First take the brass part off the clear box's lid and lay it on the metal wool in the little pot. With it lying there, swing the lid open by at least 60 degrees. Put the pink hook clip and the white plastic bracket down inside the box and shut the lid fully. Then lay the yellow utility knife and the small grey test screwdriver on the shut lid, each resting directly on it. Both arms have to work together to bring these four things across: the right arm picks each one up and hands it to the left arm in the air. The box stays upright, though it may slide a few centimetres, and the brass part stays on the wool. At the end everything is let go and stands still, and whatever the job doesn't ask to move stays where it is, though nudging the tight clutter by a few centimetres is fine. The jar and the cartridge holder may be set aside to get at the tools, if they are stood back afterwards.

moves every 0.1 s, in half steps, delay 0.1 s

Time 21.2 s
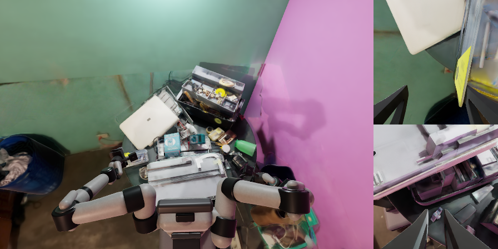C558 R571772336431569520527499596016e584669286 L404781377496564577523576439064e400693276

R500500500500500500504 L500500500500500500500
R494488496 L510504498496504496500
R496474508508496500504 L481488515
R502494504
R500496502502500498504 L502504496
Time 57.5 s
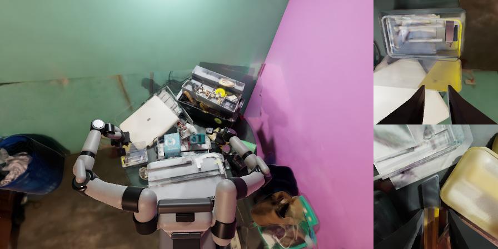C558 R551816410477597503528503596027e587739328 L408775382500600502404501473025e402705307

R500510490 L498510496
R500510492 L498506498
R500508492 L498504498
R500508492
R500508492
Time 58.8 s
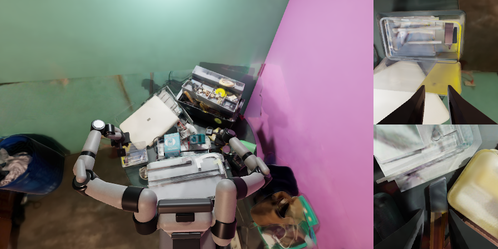C558 R550817409476597502527504596027e587740327 L408777381500600501404500473025e402705307

R506508498
R508506498
R506506498
R506506498
R506506498
R506506498
R506506498494500500500
R506506498490498500500
R510506498490500500500
R508502500492500498500
R508498502
R508498502
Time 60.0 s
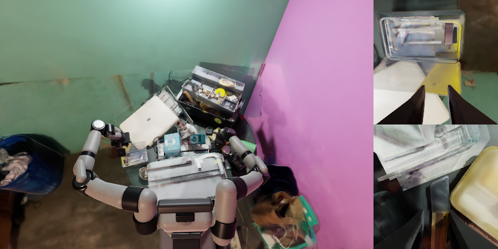C558 R550818408475597495526512596027e585740329 L408777381500600501404500473025e402705307

R506498502
R506498502
R504500502
R504500502
R506498502
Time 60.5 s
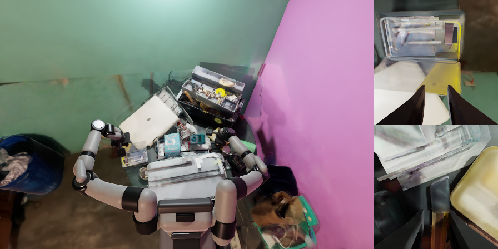C558 R550818408476597494526512596027e585740329 L408777381500600501404500473025e402705307

R506500502
R504500502500500500494
R504500502500500500494
R502498500500500500489
R500498500500500500489
R500498500500500500491
R498498500500500500491
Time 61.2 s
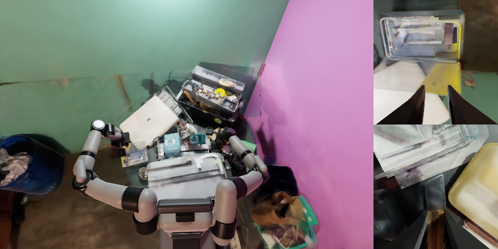C558 R551818408476597495526512596016e585740329 L408777381500600501404500473025e402705307

R498498500500500500494
R500498500500500500504
hold
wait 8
R500480502 L498500542
R500462504 L496500582
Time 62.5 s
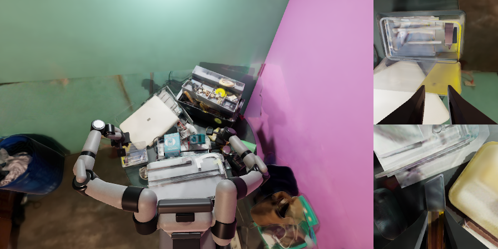C558 R551818408476597494526512596016e585740329 L408777381500600501404500473025e402705307

R501418512 L506510592
R499376524 L521528575
R497356524508498508500 L521548529
R495356516509498516500 L519570487
R492362498510498540500 L512550454
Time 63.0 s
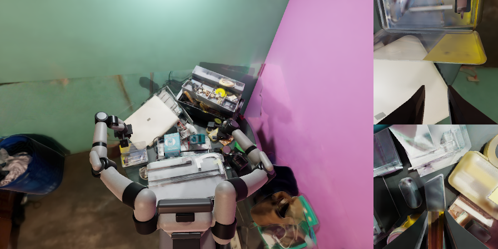C558 R551795409473596494525513596016e589729328 L409783397500600501403500475025e411715324

R489364487513496561500 L501518438
R491376480515494565500 L503502434
R485398469511496565500e543510444 L503500440
R457414466511494567500e532526455 L505516440
R439422467511494567500 L503534440
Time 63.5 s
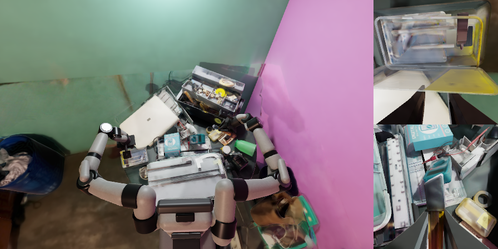C558 R545760404427568501513513598016e600725316 L413789382500600500403500475025e401713309

R417442466509494566500 L498548454
R403450468511494567500 L494556462
R389456467513494569500 L495552476
R381456469513496571500e470622497 L495544486
R381458469513496571500e450638502 L494522498
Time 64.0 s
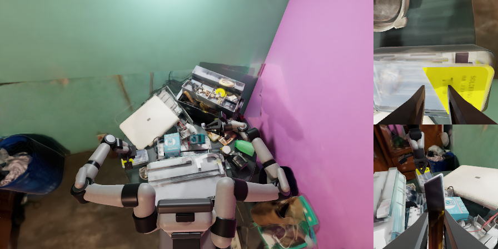C558 R522745395401516499500507600016e601737310 L413801372500600499403500474025e398714302

R387454473513496571500 L498506502
R395460483506498542500 L500504504
R400464490503500514500 L500504504
R446466500 L498502502
R484470503506502504500 L496502502
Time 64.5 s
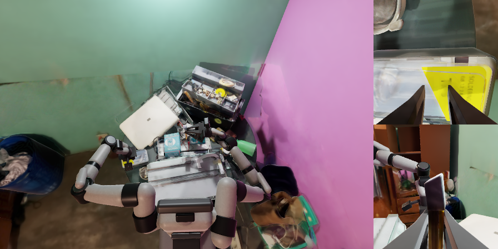C558 R495739389402480496495502600016e590759313 L413802372500600500403500474025e397715302

R500488506 L498504504
R502492506 L498504502
R502492506
R502492506 L498502502
R502494504
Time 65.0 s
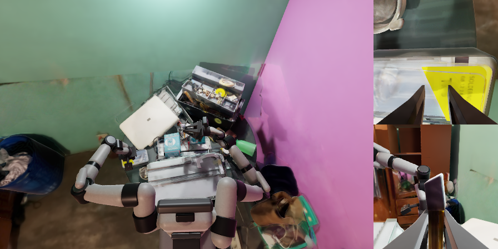C558 R494737389402480496495500600016e589759314 L413802372500600500403500474025e397715302

R502494504
R500496502 L498502502
hold
hold
hold
L500448502500498500540
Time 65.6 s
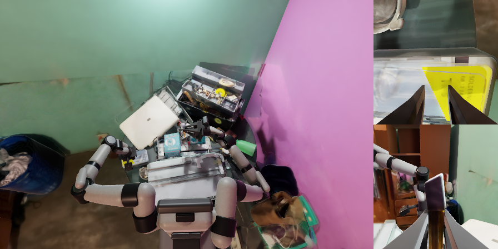C558 R494736390402479496496500600016e589759314 L413802372500600500403500474025e398714302

L504396500500498500540
L515360515497494488540
L531356527493488474531
L551374532488480461519
L571380533486478453507
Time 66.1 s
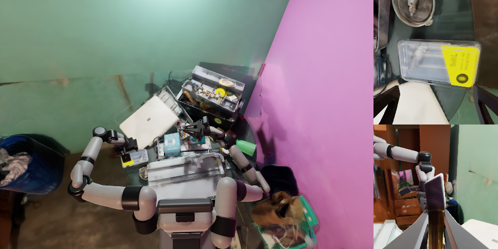C558 R494736390402479496496500600016e589759314 L418778373515599494407512465086e400705302

L582390538486478451500
L586400538486478451500
L579434528476476451500
L565460519466476450500
L557482515458474452500
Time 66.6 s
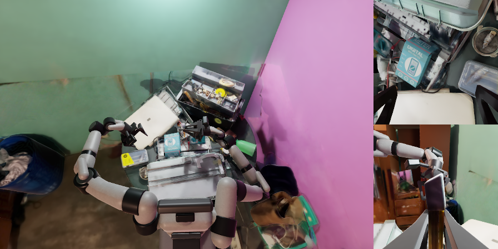C558 R494736390402479496496500600016e589759314 L438754381559579485430541442089e404703309

L559492513456474450500
L564496511456474448500
L566498511456476450500
L571498513458474448500
L571496515458474448500
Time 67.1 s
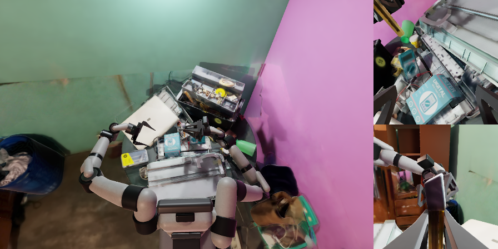C558 R494736390402479496496500600016e589759314 L454752384591537481466536413089e404712312

L565500513456474448500
L563498515458474448500
L561498513458474450500
L559496513458474450500
L576490509475486471500
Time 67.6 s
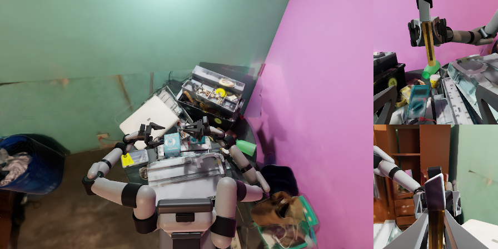C558 R494736390402479496496500600016e589759314 L471751388599488500501507400089e404720312

L592486508492496492500
L564480507
L524480503
L498496504
L494498504
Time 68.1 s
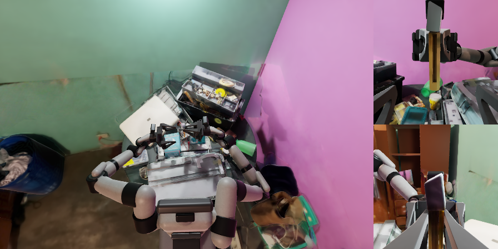C558 R494736390402479496496500600016e589759314 L485749388598478504504500400089e405723314

L494500506
L496498504
L498498502
L498496502
hold
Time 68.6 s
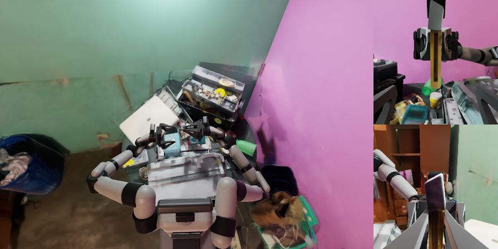C558 R494736390402479496496500600016e589759314 L484750389598479505505500400089e405723314

hold
L528490501502502500494
L556482504502502502494
L576476501502504500489
L582478496502504498489
L548492496500502498489
L520498495500502500489
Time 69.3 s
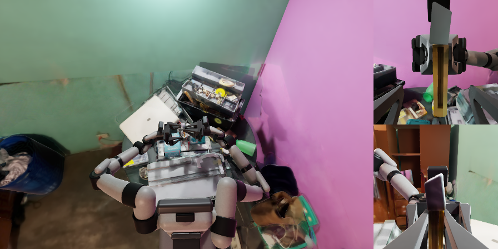C558 R494736390402479496496500600016e589759314 L496746390598480505505501400072e408723318

L504502498500502500489
L502502498500500500489
L502502498500500500489
L502502498500502500489
L502502498500500500489
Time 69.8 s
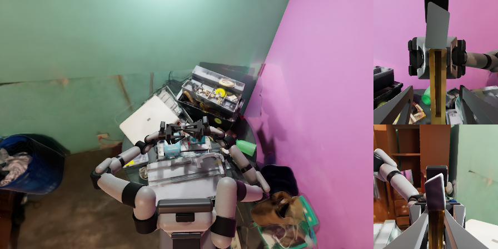C558 R494736390402479496496500600016e589759314 L498745390598480504504501400052e408723318

L500502498500500500489
L500500498500500500489
L500500500500500500489
L502500500500500500489
L500500500500500500489
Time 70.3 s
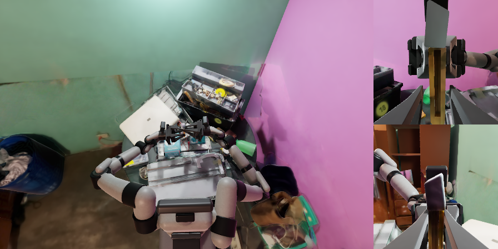C558 R494736390402479496496500600016e589759314 L498746390598480504504501400029e408723318

L500500500500500500489
L500500500500500500489
L500500500500500500491
L500500500500500500494
R500500500500500500516 L500498500500500500495
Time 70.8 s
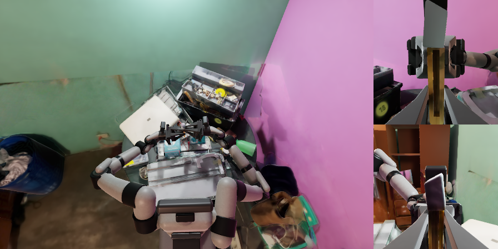C558 R494736390402479497497500600016e589759314 L498746390598480504504501400016e408723318

R500500500500500500516 L500500500500500500504
R500500500500500500511
hold
hold
hold
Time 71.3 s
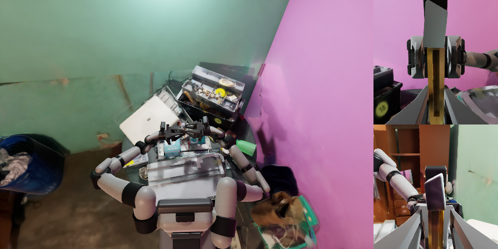C558 R494736390402479497497500600031e590758314 L498746390598480504504501400016e408722317

hold
R538510500 L462506498
R578518501 L422514497
R604536499497502472500 L382516493493494526500
R608550495496502446500 L366516490490488554500
R611546489499502428500 L359498484493490568500
R609540487499500424500 L361490484495492568500
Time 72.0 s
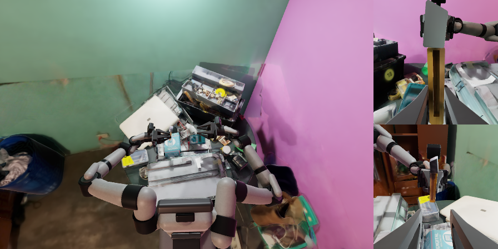C558 R516742390400502498498499600031e600747307 L475751387600505508508496400016e402712307

R611546487497500422500e537382472 L363500478491492568500
R613548487497500424500e521390473 L363504478489490568500
R605552487497502424500 L369516482491490568500
R601560484495502422500 L374526486491490566500
R607566485495502422500 L391552485489492564500
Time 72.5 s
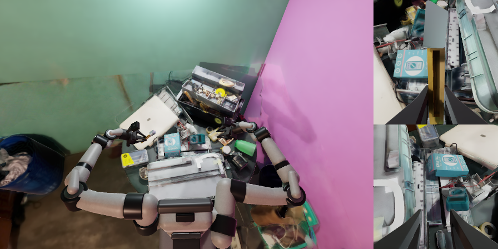C558 R543751388423563500499499600031e607717301 L441754382577563511518495402016e402694292

R619560491499502422500e509582488 L402568488489492564500
R612560497501502422500e520638491 L414586492489490564500
R588562496501500430500e522648499 L426594499489492564500
R570556497503498432500e516618507 L448600500490496552500
R576572491499500428500e509584514 L464600500492498542500
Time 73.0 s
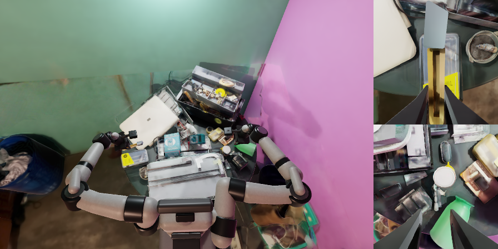C558 R571767388482598503500497600031e606706300 L416776379529596507528498404016e403693293

R555620476490504460500e506580510 L480602501497500522500
R513620489496500494500 L498610496
R509562512506498500500 L498584496
R514542509e493488514 L504558496
R500530498e493478514 L506524502
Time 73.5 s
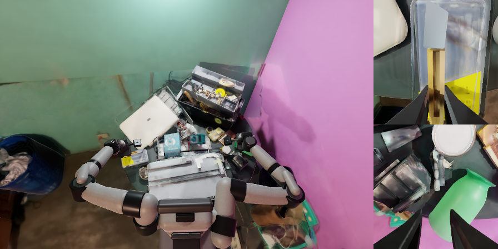C558 R582787386508600502500498600031e607719301 L411798378515599504530500405016e403700301

R500496508 L504506506
R505466530512500497500 L504500506
R506490510 L504498506
R504502500 L504498506
R504502500 L504498506
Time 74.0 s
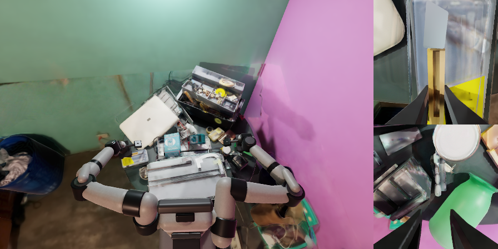C558 R581790386507600501500499600031e606716303 L411801378515599504530499404016e403701302

R504502500 L504498504
R504502498
R504502498
hold
hold
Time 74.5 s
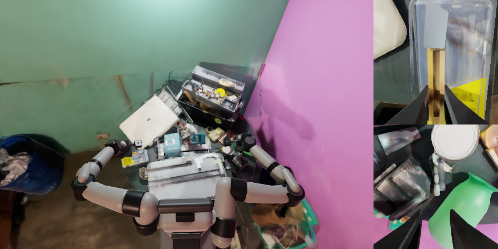C558 R582790386507600502501498600031e606717303 L412801379515599505529500404016e403701302

hold
R495536514492496508494 L500500500500500500518
R491570528483492515494 L500500500500500500518
R483586513487494513493 L502480500500500500512
R482576501496498508500 L502460498
R492540490 L490406498
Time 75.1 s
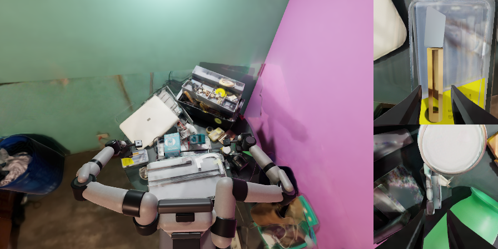C558 R582803389501600494498506600023e605729306 L413800379515599504528500404033e403700302

R497514480 L472364499
R495498476 L470400505502494500500
R501498474 L484462501
R501502488 L499510486
R500504502 L501512484
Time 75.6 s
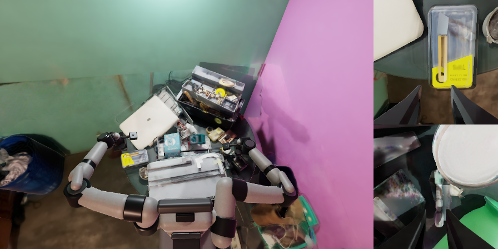C558 R581806386500600495498505600022e605728305 L409780381515599507528502404033e403693295

R498502504 L500504490
L500502494
R496498502
R498498502
hold
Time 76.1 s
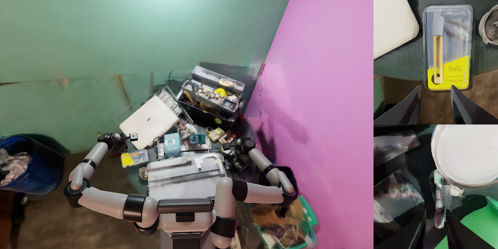C558 R581807386500600495498505600022e605729305 L410781380516599505529500404033e403693295

hold
hold
R500504500
R500510500
R500512502
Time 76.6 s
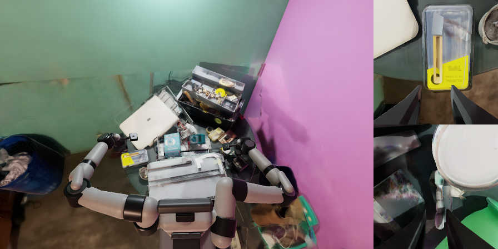C558 R581807386500600494498506600022e605729305 L410781379516599505529500404033e403693295

R498514500
R496516498
R498518498
R498514498
R500500500
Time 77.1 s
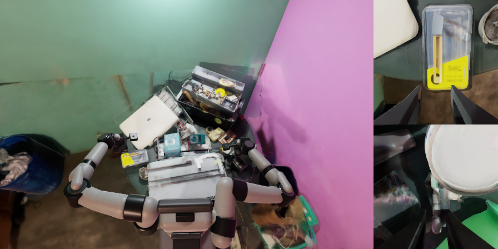C558 R581809387501600495498505600022e605731305 L410781379516599505529500404033e403693295

R500500500
hold
hold
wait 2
R500502498502500500494
R500502498502500498494
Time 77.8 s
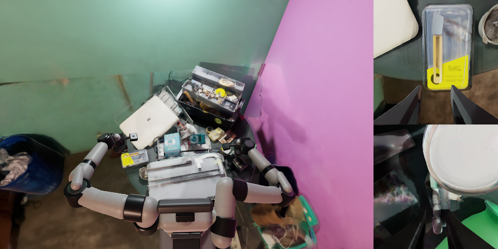C558 R581809387500600495498505600020e605732306 L410781379516599505529500404033e403693295

R500502498500500500490
R498502496500500500491
R500502498500500500494
R498502498500500500495
R500502498500500500495
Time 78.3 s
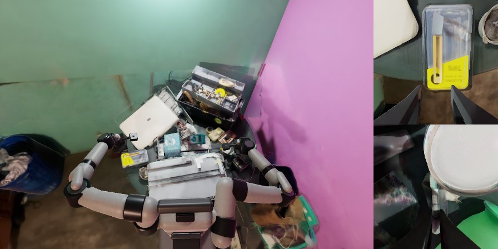C558 R581809387500600495498505600008e605732305 L410781379516599505529500404033e403693295

R500502498500500500495
R500496496500486500504 L536460502505504470540
R500488492500474500500 L570420505511508440540
R502466496502484500500 L578398511515508429540
R502444504 L576402509515508429523
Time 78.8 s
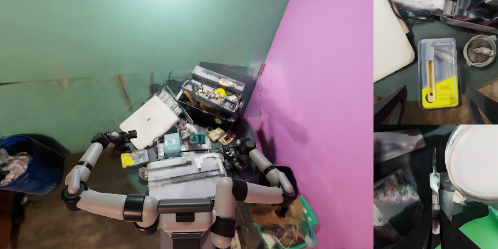C558 R581809385500600494487506599007e605729305 L420770380543590508525496403073e402693292

R505410514 L582426506511508430511
R505380520 L590436510511508430500
R493362524504500504500 L601450517513510429500
R477362519504500510500 L609464519515510429500
R447372514500502538500 L623482519513512429500
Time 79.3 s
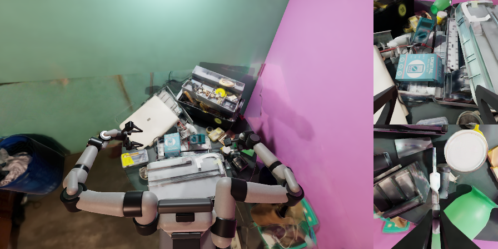C558 R579787386496600494487506599007e606717303 L443751383589544512516495401089e400698293

R423380511499504560500 L631488522513512427500
R419394512499506568500 L627488524513510427500
R409402514501506568500 L621488519513510427500
R397418513501506568500 L618486513508508456500
R389430515501506570500 L616484509503504484500
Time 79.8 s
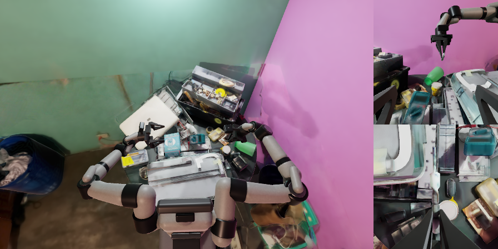C558 R559764386449585490488504599007e606709302 L470746388599486507507499400089e401717307

R377452515501506572500e503570518 L568478507
R369474512499506572500e499602522 L526484503
R362496504493504574500
R360496504493502574500
R364482508499502574500
